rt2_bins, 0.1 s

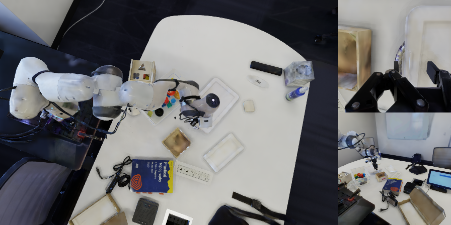R 708 177 75, -7 -14 -99, 38 91 -16, 52. Camera 630 -79 1423, -6 18 -98, 95 33 0

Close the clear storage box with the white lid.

0 128 128 128 128 128 128 103
